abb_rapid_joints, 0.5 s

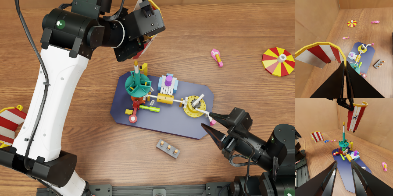R joints 1 22 30 -34 -46 -18, 183 -127 254, 62 72 -30, 76 -65 -1, 33. L joints -20 102 121 -73 28 48, 370 34 354, 33 -62 -71, -94 -28 -19, 4. Camera 30 36 886, 33 -1 -94, -2 -100 0
T_ROB_R: MoveAbsJ [0.6,21.8,30.3,-33.9,-46.0,-18.1], vmax, fine, tool0;
T_ROB_R: g_MoveTo 32.6;
T_ROB_L: MoveAbsJ [-20.1,102.0,121.4,-72.7,28.5,48.3], vmax, fine, tool0;
T_ROB_L: g_MoveTo 3.9;

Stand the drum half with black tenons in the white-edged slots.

T_ROB_R: g_MoveTo 33.7;
T_ROB_L: MoveAbsJ [-24.8,95.9,109.9,-67.4,43.8,46.0], vmax, fine, tool0;
T_ROB_L: g_MoveTo 0.0;
